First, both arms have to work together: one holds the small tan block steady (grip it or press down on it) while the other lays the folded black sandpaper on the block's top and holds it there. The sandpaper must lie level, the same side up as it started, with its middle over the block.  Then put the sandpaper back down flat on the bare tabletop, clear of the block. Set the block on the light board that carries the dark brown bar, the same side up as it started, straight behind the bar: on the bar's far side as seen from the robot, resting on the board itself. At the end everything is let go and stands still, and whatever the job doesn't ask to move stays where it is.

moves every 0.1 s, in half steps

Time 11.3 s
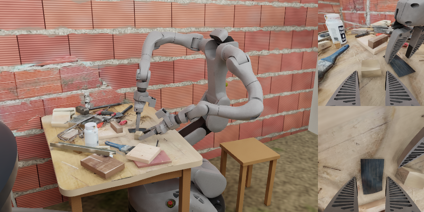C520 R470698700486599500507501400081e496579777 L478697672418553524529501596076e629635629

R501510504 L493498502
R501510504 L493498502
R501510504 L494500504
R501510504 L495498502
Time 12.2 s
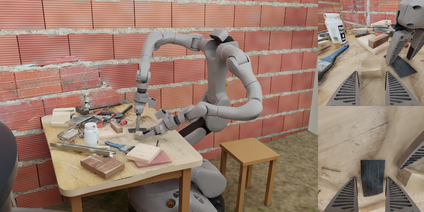C520 R471699700486599500507501400081e496580777 L477698672418552524529501596076e628635629

L499496502
hold
hold
hold
hold
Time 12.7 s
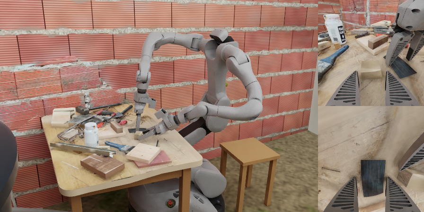C520 R471700700486599500507502400081e496580777 L477697673418552524529501596076e628635629

R500500500499500502473 L500500500500498500467
R500500500499500502473 L500500500500498500467
R500498500500500500489 L501502498500500500485
R498498499500500500494 L501502498500500500488
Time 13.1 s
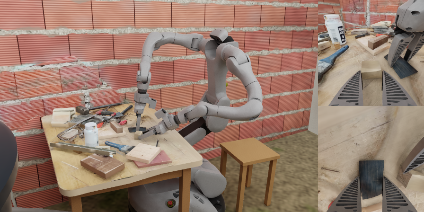C520 R471700700485599500507501400060e496580777 L477697673418552524529501596056e629635630

R500498500500500500494 L501502498500500500488
R502498501500500500494 L500502500500500500488
R500498500500500500504
hold
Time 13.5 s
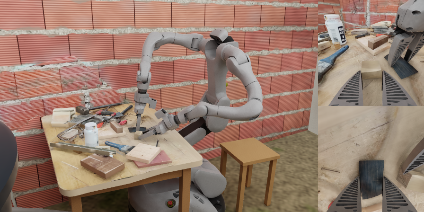C520 R471700700485599500508501400060e496580777 L477697673418552524529501596056e628635629

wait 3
R501488498 L500500500500506500490
R501478496 L501498498500514500490
R503472492500498500500 L499498496498522499490
R503470491498496499500 L496498492498524499490
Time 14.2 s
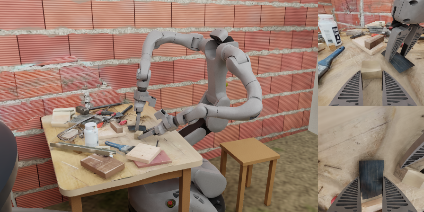C520 R470696700485599500508502400060e496578777 L477697673421552534540501592056e626632626

R505470491499490497500 L495498490498526499490
R505470491499484497500 L495498490498528499490
R502474484499480497500 L493498489497526501490
R499476478498478499500 L491498488499524502490
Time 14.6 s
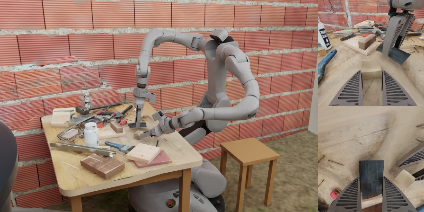C520 R471691698487599498519501402060e496576777 L477697673429552548557501582056e620627622

R502484471496476499500 L493498489499522502490
R505490468496476499500 L493500489498518499490
R505496468496474499500 L493500491498508499490
R508500467497472497500 L495498492
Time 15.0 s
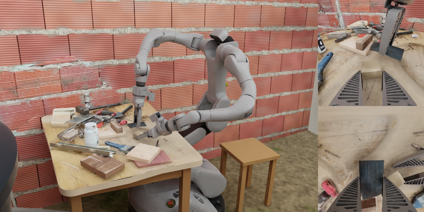C520 R470688692488599494536498407060e496576774 L476697672434552555565501576056e615625620

R510502467497472497500
R512502468497472497500
R512502468499472497500
R511504470499472497500
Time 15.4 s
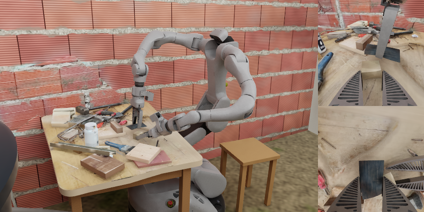C520 R470688686491599490553497415060e497578769 L476697672434552555565501576056e615625620

R512504479499482497500
R511504483499486497500
R508504477499482497500
R510504478499482497500
